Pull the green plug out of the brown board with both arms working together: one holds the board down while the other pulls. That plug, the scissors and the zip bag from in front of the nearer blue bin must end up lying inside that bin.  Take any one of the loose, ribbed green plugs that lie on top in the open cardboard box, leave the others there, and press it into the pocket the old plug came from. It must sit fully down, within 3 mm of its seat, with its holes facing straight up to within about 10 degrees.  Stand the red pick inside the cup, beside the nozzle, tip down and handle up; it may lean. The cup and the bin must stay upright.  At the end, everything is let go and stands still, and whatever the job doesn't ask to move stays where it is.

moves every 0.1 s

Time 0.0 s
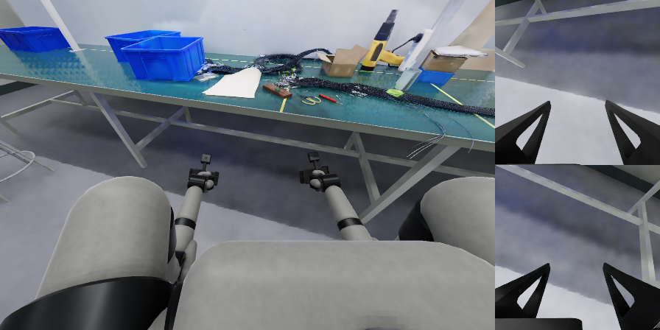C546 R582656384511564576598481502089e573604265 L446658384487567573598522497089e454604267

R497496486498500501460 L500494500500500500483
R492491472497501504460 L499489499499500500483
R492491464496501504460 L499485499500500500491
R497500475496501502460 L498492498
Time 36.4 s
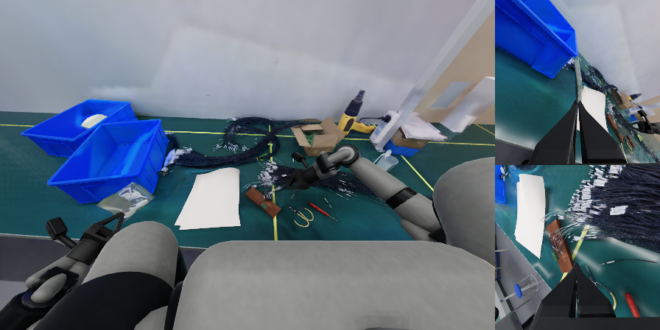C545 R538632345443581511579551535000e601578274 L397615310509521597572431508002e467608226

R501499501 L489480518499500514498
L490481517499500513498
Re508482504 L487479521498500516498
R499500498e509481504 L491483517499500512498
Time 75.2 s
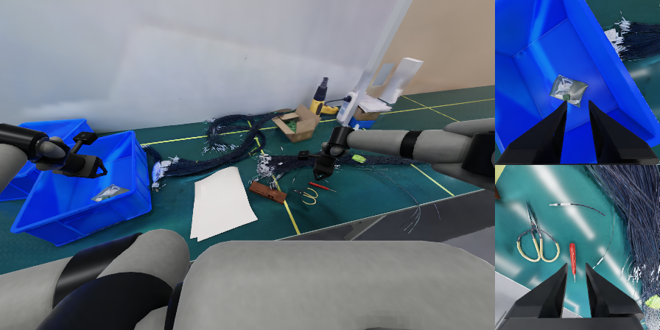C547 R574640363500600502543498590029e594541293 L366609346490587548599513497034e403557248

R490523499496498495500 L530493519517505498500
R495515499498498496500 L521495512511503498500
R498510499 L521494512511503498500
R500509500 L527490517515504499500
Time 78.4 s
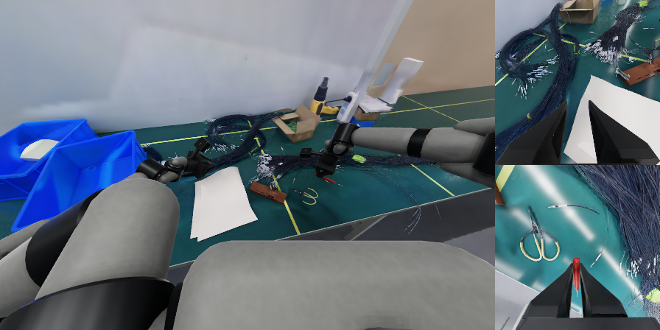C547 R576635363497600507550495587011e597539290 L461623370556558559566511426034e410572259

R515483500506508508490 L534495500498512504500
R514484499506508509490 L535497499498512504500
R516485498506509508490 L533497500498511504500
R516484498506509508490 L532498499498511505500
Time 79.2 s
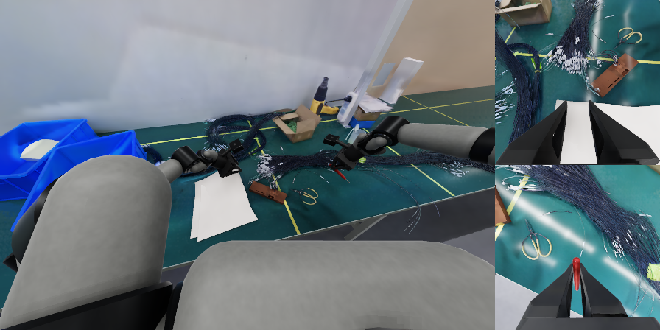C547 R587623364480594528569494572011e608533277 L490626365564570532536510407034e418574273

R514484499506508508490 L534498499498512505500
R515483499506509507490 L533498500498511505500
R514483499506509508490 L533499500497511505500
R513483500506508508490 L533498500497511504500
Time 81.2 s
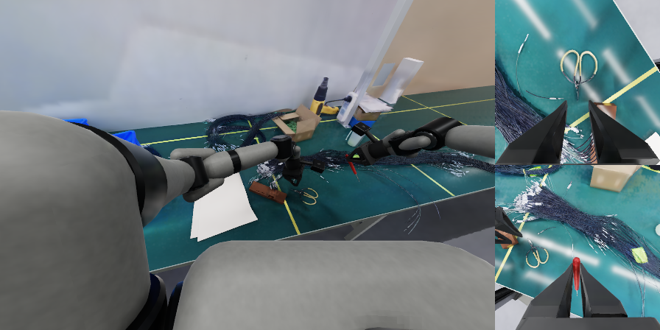C547 R597611364470583547583499555011e613526266 L550635353532594488459502409034e464566306

L513498498501505503500
L510500499500504503500
L508501498500504503500
L508499498501504503500
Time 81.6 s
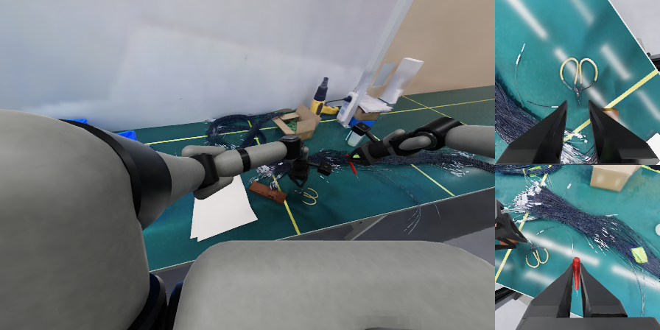C547 R597611364470583547583499555011e613526266 L554636351528595487454501411034e469565306

L507499499501503502500
L506499500500503502500
L504500499500503503500
L505500499500503502500
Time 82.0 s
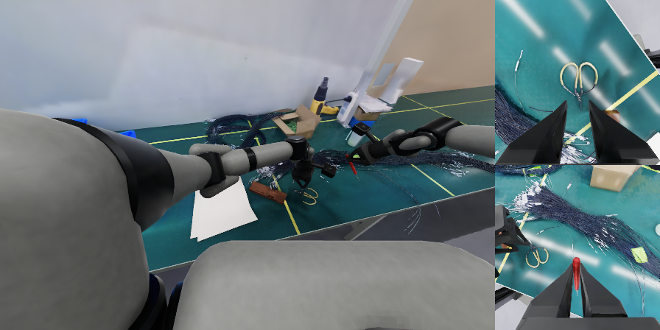C547 R597611364470583547583499555011e613526266 L557636351524596486450500413034e473564307

L503499500
L499499502
L498499502
L498499502
L498499502
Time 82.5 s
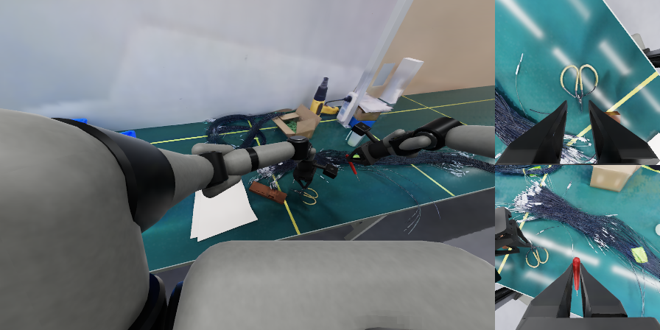C547 R597611364470583547583499555011e613526266 L557636350524596486449500414034e474564307

L498499502
L498498501
hold
hold
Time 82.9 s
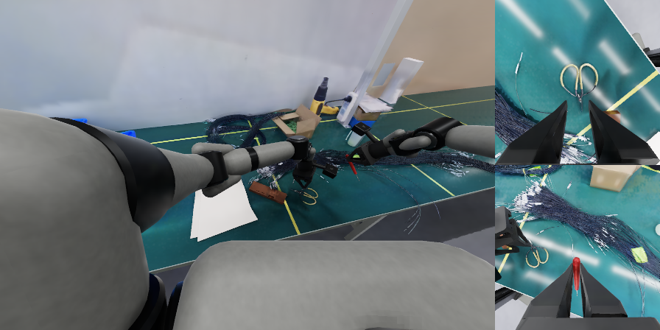C547 R597611364470583547583499555011e613526266 L557636351524596486449500414034e474564307

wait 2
L504508497502500504500
L507517494504500507500
L511522492505500507500
L513522493504499505500
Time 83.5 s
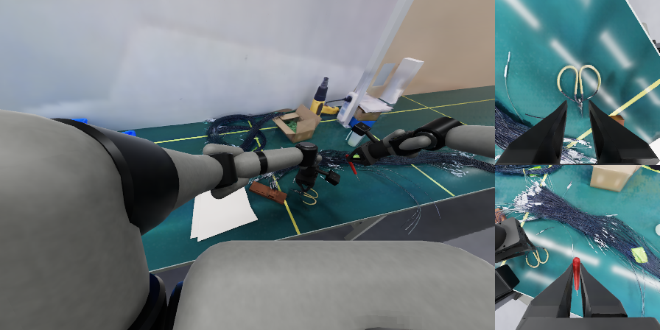C547 R597611364470583547583499555011e613526266 L559642349515599491449500414034e480564306

L508519496502499503500
L506514498
L503509500
L501507499
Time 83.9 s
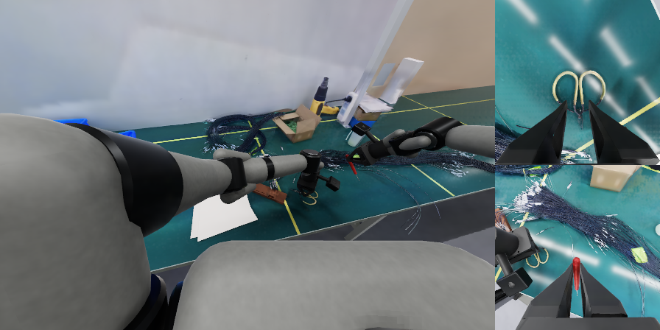C547 R597611364470583547583499555011e613526266 L560648348512599492449499414034e484566305

L500505499
L499505500
L500503500501500500465
L500502500501500500465
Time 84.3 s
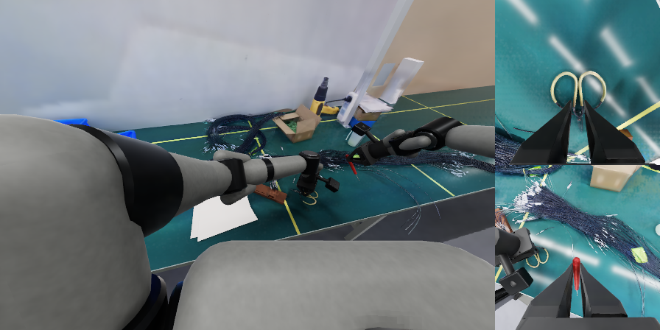C547 R597611364470583547583499555011e613526266 L560649348513599492449499414019e484567305

L500501500501500500479
L500500501501500500483
L501500500501500500483
L500500500501500500483
L501490500
L500479501
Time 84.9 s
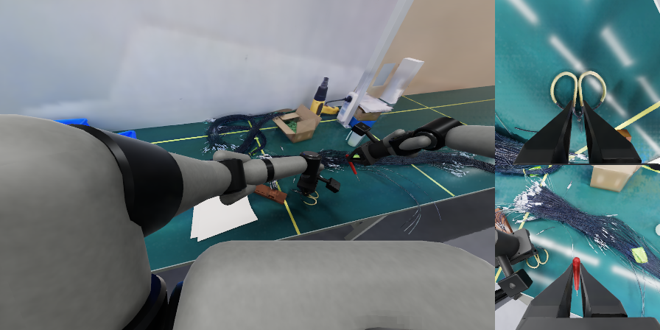C547 R597611364470583547583499555011e613526266 L561647348513599493449500414017e483567305

L493471502500497499490
L484470505500494499490
L471479507499490500490
L464484509498487500490
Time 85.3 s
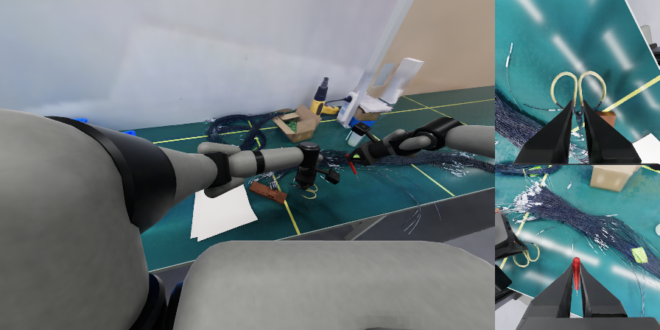C547 R597611364470583547583499555011e613526266 L554637349515599494457501410017e475563307

L466488509499488499490
L466488509499488499490
L466487508499487498490
L466486510500487498490
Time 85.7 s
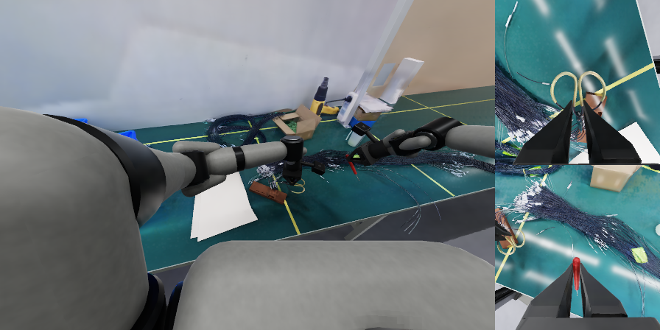C547 R597611364470583547583499555011e613526266 L541633352518598495473500404017e463563306

L465487510500487499490
L467488508499488499490
L472488508500489499490
L480491506500492499490
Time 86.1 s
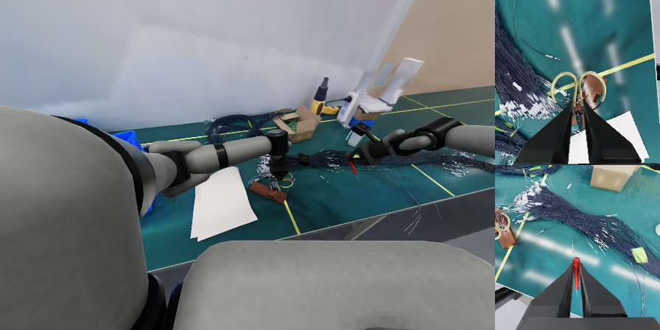C547 R597611364470583547583499555011e613526266 L529629355519598498488500401017e454561305

L485493504500494499490
L487493503500495499490
L488494503500495499490
L490495503499495499490
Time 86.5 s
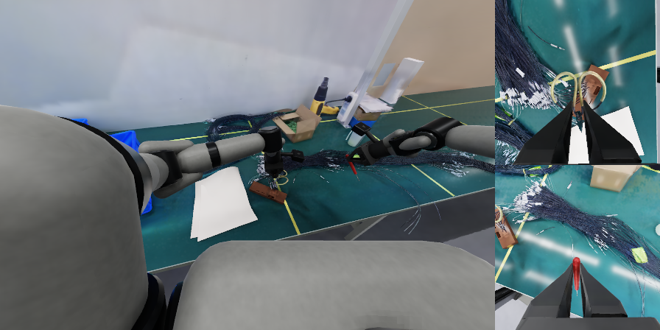C547 R597611364470583547583499555011e613526266 L524627356520598500495501400017e450561304

L492495502499496499490
L493495501500497499490
L493495501500497499490
L493496502500497499490
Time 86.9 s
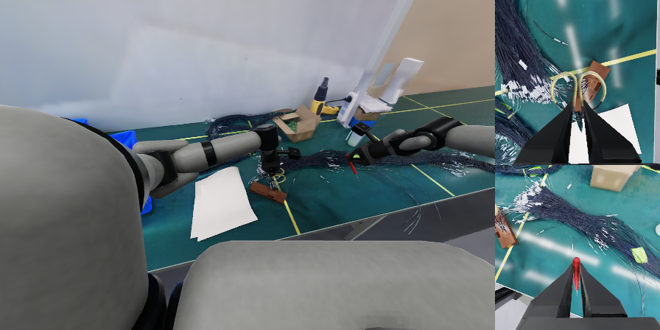C547 R597611364470583547583499555011e613526266 L522626357521598501498501400017e448560303

L494496501
L497497500
L499498500
L500498500
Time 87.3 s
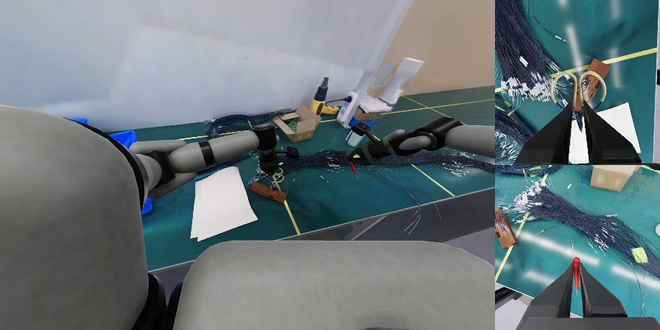C547 R597611364470583547583499555011e613526266 L520626357521598501499501400017e447560303

L500498500
L500498500
L500498500
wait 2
L486497504501494499490
L472495507502490499490
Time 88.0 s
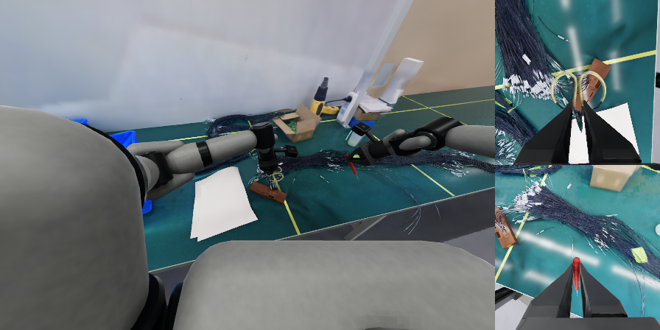C547 R597611364470583547583499555011e613526266 L518624358523597503504502400017e445561302

L470498506502491500490
L470499504501491499490
L469497505502490498490
L464495508503489499490
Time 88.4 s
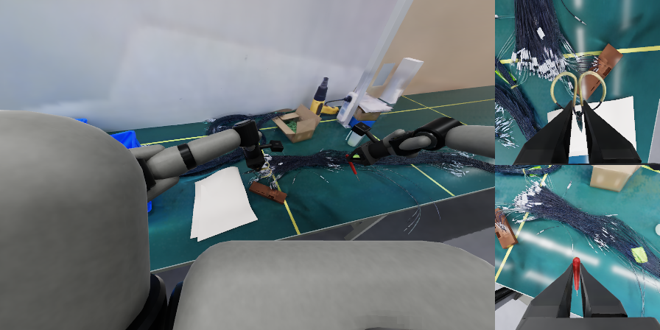C547 R597611364470583547583499555011e613526266 L505622361524597510518505402017e437562298

L472499504501492500490
L475499503501492499490
L471496505502490498490
L464495507503488499490
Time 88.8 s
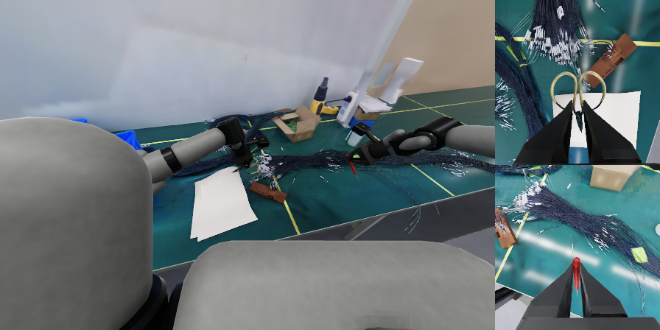C547 R597611364470583547583499555011e613526266 L493620364524596516532508406017e430563293

L475500503501493500490
L478500502501494499490
L473497505502491498490
L463495508503488499490
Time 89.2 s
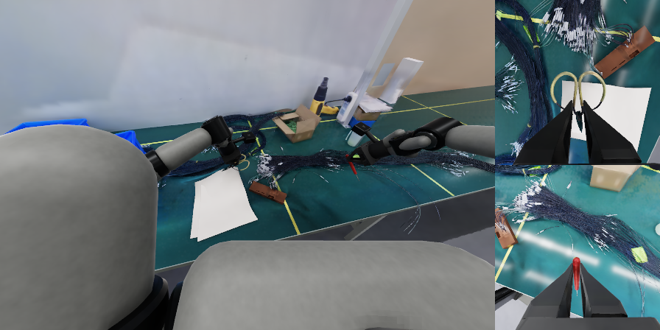C547 R597611364470583547583499555011e613526266 L482619367524595523544510411017e425565288

L474500503501492499490
L477500501501493499490
L472497504502491498490
L463495507503488499490
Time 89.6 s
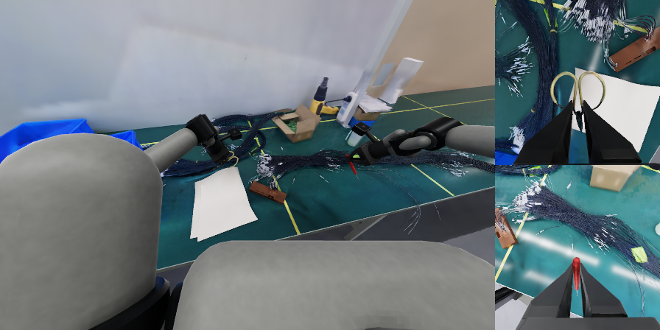C547 R597611364470583547583499555011e613526266 L470617369522593529556512418017e421567284

L476499503501493500490
L480501501501494499490
L474498505502491498490
L464496508503488498490
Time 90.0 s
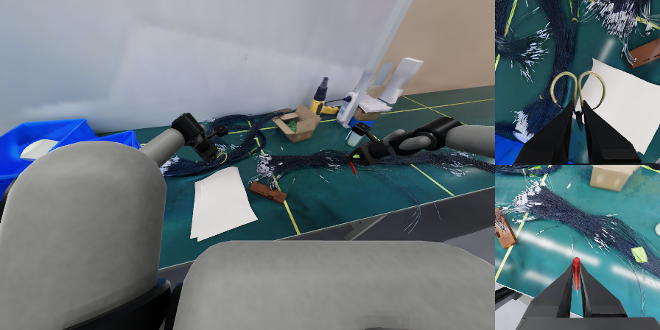C547 R597611364470583547583499555011e613526266 L459616372520592535566514426017e419569280

L478499502501493499490
L479500501501493499490
L473498503502491498490
L464496506503489498490e494500492
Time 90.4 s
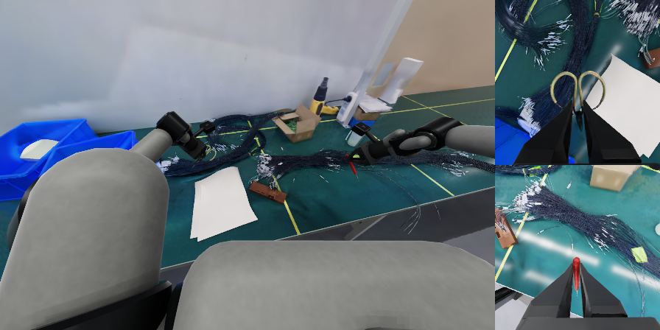C547 R597611364470583547583499555011e613526266 L448614374518590540575514436017e417571276

L477499502501493499490e495497496
L476498499500494500490
L470494497502492499490
L464493496502491499490
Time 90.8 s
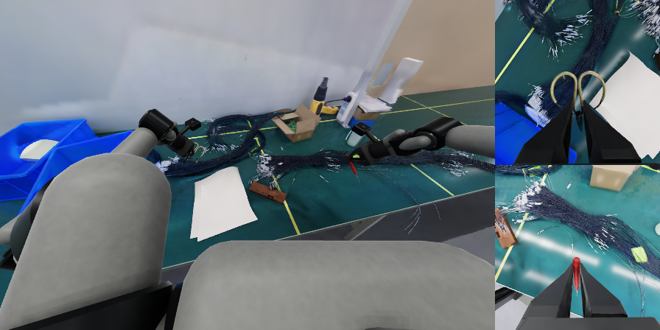C547 R597611364470583547583499555011e613526266 L436612374514588545582515445017e415571273

L467496490501492499490
L469496487501493498490
L468495486501493499490
L482500490499496499490
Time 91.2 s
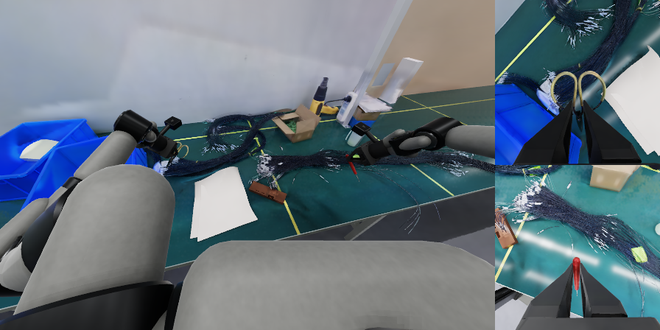C547 R597611364470583547583499555011e613526266 L422609370509587549588516455017e412573266

L483499490499496498490
L476495489501495498490
L466493487501493499490
L482499489500496498490
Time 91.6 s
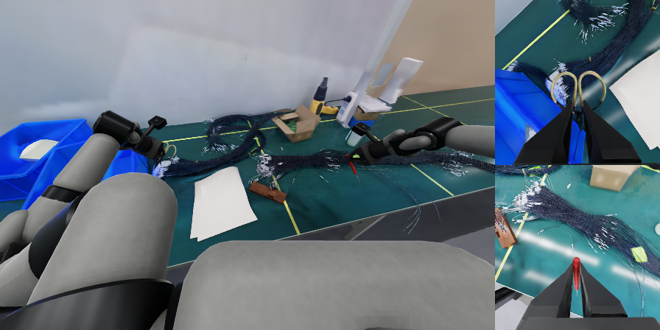C547 R597611364470583547583499555011e613526266 L411606366506586551592515463017e411573261

L481498490500496498490
L474495489501494498490e495495488
L467492488501493499490e494494487
L478497493500496500490
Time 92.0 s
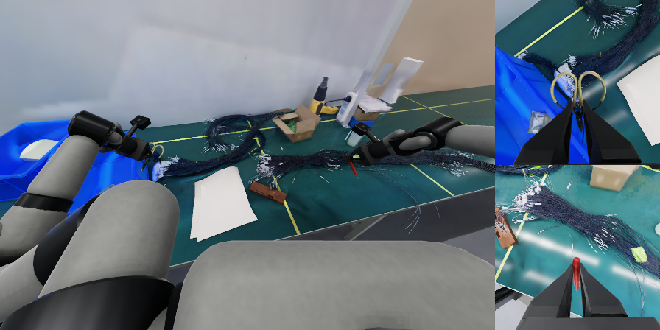C547 R597611364470583547583499555011e612526266 L401604362504585553595514471017e409573257

L480500492500496499490
L473497489500494499490
L465495487500492499490
L467500486497492499490
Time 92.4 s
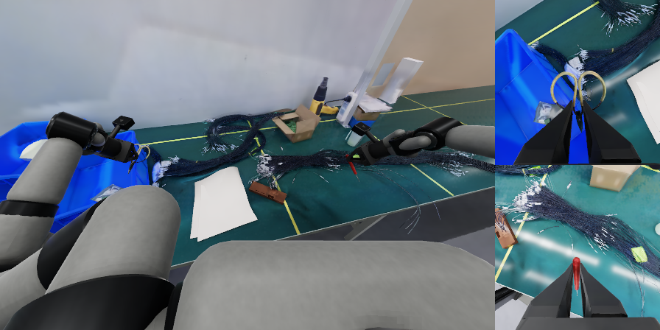C547 R597611364470583547583499555011e612526266 L390602358500585553597513479017e409572255

L467505485495491500490
L466505484494490500490
L477501490496494501490
L477502490496494501490
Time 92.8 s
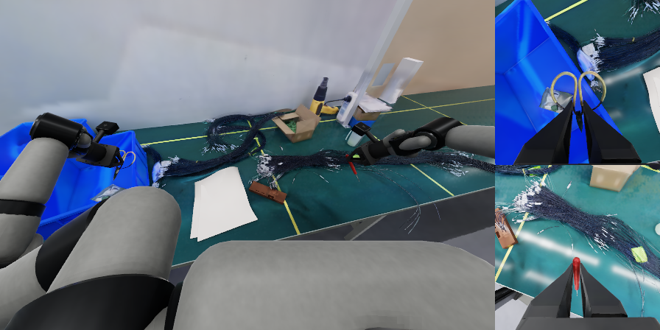C547 R597611364470583547583499555011e612526266 L379605353494588547599512490017e407570254

L473505487494492501490
L465508483493489501490
L472514488494491501490
L475519491494491501490e498491509
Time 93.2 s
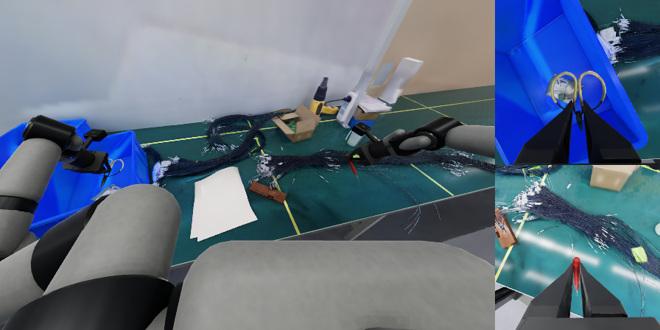C547 R597611364470583547583499555011e612526266 L367611346488592537599513502017e407568256

L481520493495493501490e499493508
L489522497497495501490
L493526502498496502490
L497534502498496500490
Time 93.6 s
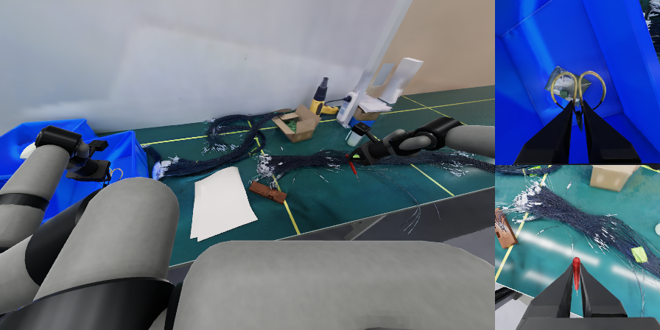C547 R597611364470583547583499555011e612526266 L363621345483594530599515509017e408568260

L497535501498496500490
L496535501498496500490
L497527504499497500490
L498523504
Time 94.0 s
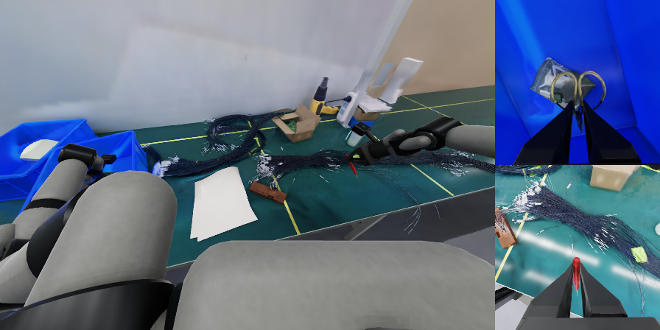C547 R597611364470583547583499555011e612526266 L362636343482595525598515513017e411573263

L498522504500499501490
L499518502499500501520
L501511502500500500520
L500501504501500501517
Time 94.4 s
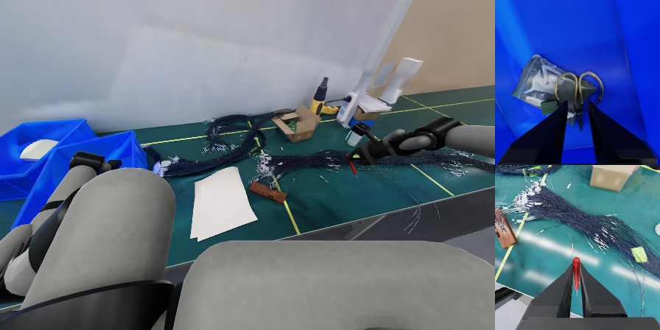C547 R597611364470583547583499555011e612526266 L362643344482595524598515514033e413575265

L498498502
L499491502
L499484502
L501470502502503500500
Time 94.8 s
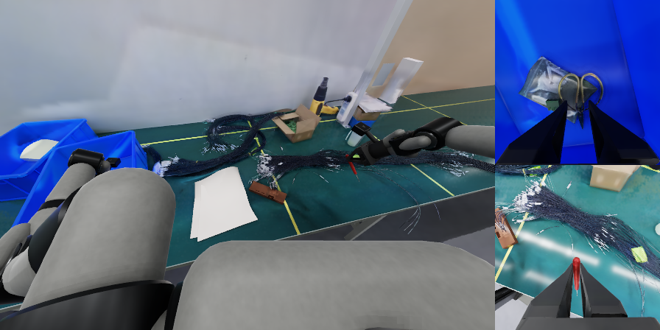C547 R597611364470583547583499555011e612526266 L362639345481595526598516514034e412574264

L502459501503505499500
L503449500505507499500
L505448498505509499500
L505454497504509499500e486477480
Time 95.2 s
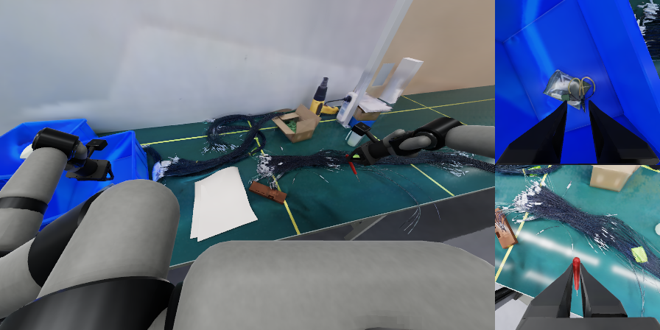C547 R597611364470583547583499555011e612526266 L363616346485592536599514505034e407568257

L506462497503508499500e489479484
L504481497501505499500
L503498498
L503506498
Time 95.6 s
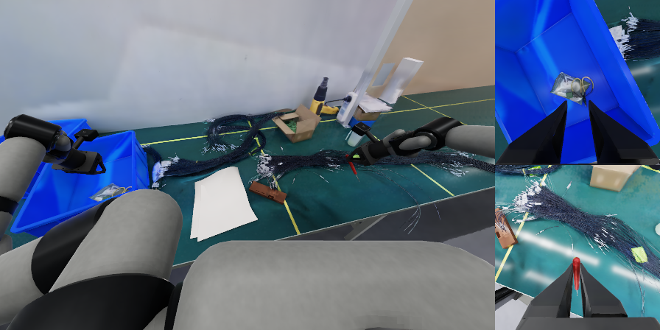C547 R597611364470583547583499555011e612526266 L363608345486591538599514501034e405563254

L502504499
L502501501
L502501501
hold
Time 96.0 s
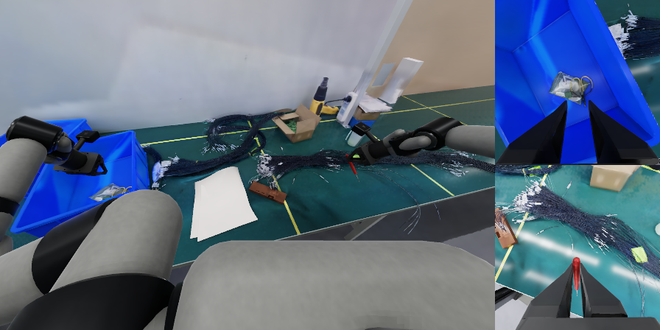C547 R597611364470583547583499555011e613526266 L364609345487592538599514500034e405564254

hold
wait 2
R493498497502498502490 L513497508504500500500
R486496494503496504490 L525494517509501499500
R487496493502496504490 L525494516508501499500
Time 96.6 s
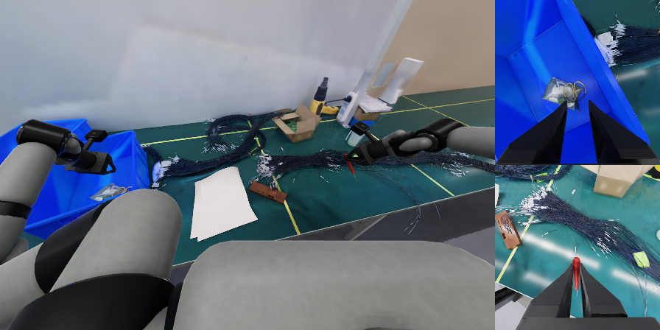C547 R593610364466581549582499558011e613526265 L371610349490589544599512499034e407568253

R488498491502497504490 L522492515508500499500
R485497490503496505490 L525491518510500499500
R482497489503495505490 L530491521511501498500
R490498492501497503490 L519494512507500499500
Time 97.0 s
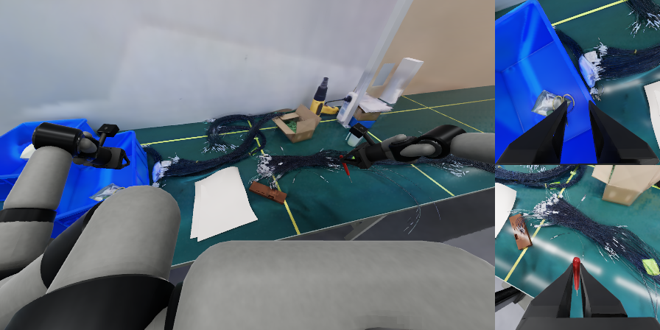C547 R588609361459577550578501562011e613524262 L381607356493583555600510499034e411576254

R489498492501497503490 L518497514506500500500
R485497490503495505490 L521501519507499500500
R480496489503494506490 L528502525508500499500
R483497488502495505490 L524505526507499499500e512512512
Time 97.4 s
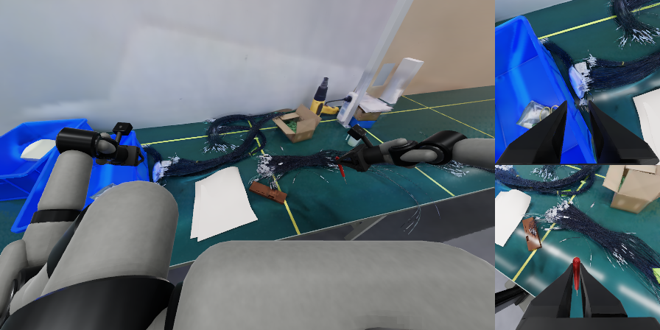C547 R582608357452572550574503567011e613523260 L391609364494578562600508499034e416583258

R483496489503495505490 L520506527506498500500e512509514
R482496489503495505490 L519509527506498499500
R489499492501496503490 L510506517504498500500
R488498492501496503490 L510506516503498500500
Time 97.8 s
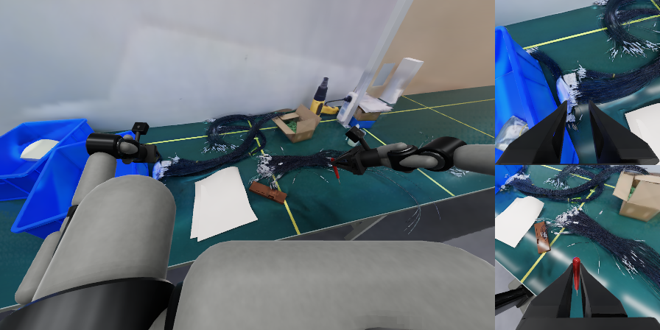C547 R576607354445567550570505571011e614523258 L400614373496574567600506500034e421587263

R486496491503495504490 L511508522504497501500
R481496489503494505490 L519511527505497500500
R489499491501496503490 L512508517503498500500
R486498490502496504490 L512506516502499500500
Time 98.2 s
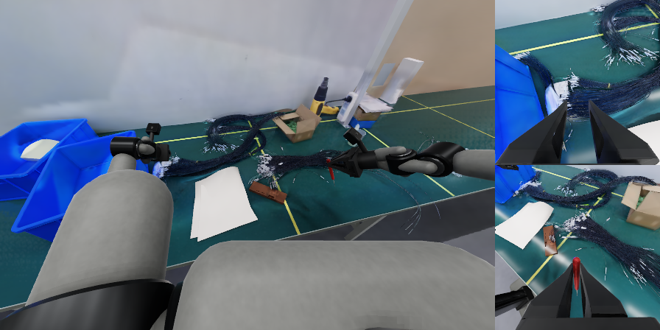C547 R570605352439562549566505575011e614522257 L407618381495571571600504502034e426590268

R479495487504494506490 L514508519502498501500
R481497488503494505490 L514506516
R482497489503494504490 L511502499495501500500
R479495487504493506490 L507497487489503502500
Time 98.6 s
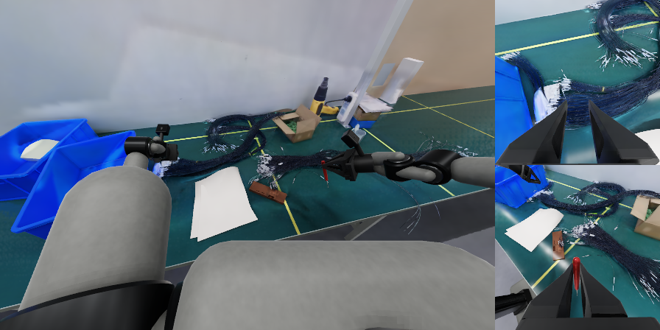C547 R562604348431555547559505580011e614523257 L413622383496574568600504501034e428590271

R471494483504492508490 L508492478485506502500
R472495483504492507490 L511490474483508501500
R473495483505492507490 L507490471482507502500
R473494484505491507490 L508489471483507502500
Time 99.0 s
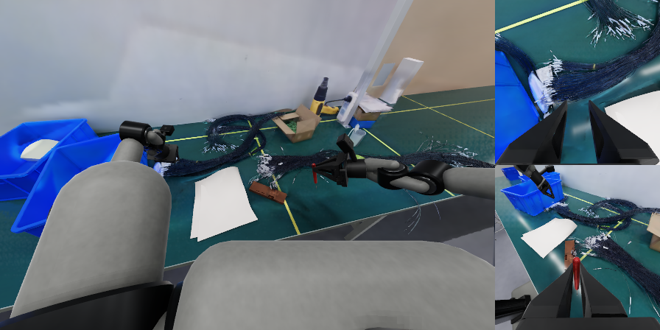C547 R552601342422545543550505587011e614524257 L418620372502588548599503490034e422582273

R472495483504491507490 L509489470483508502500
R471494484505491508490 L507489470482508502500e476457504
R469494483505491508490 L505489473484506502500
R471495483504492508490 L496488478487504504500
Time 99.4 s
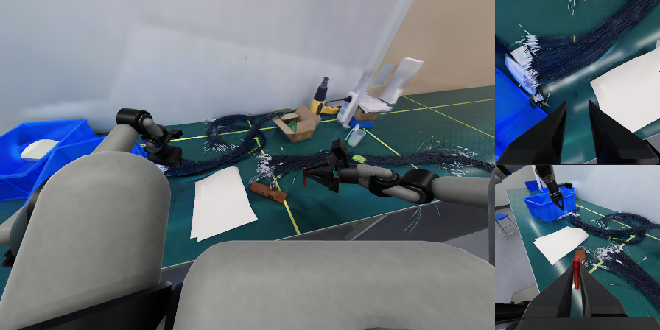C547 R541599336413534536540503592011e614527258 L425618361507597524597498478034e415569275

R481495489502495505490 L493490488493502504500
R484496491502495504490 L494493497498500503500
R484496491503495504490 L493496500
R483496490503495505490 L495499499e495483499
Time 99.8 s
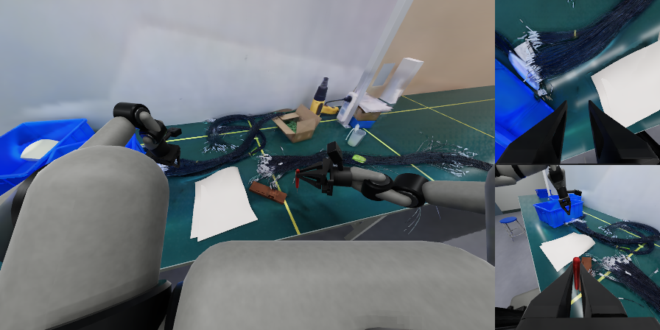C547 R535598333409528532534501594011e614530259 L424617359506598521597499476034e413563276

R486497491502496504490 L496499499e494479499
R489497493502497503490 L492496500
R490497494501497502490 L494493503
R490497494501497502490
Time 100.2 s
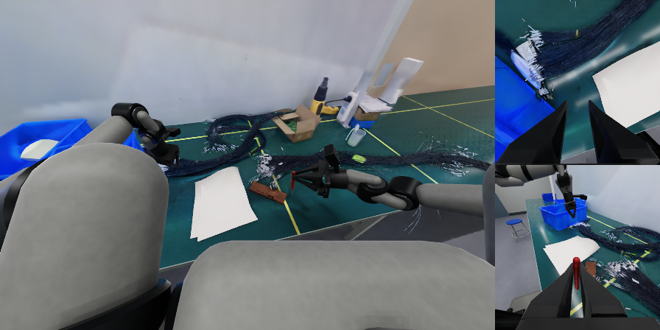C547 R531597331407524529530500595011e614531260 L423616359504598521597501477034e411559275

R491497495501497502490 L500501498e495477500
R491497494501497503490 Le495474500
R491497494502497503490 L495494502
R494498495 L496495503
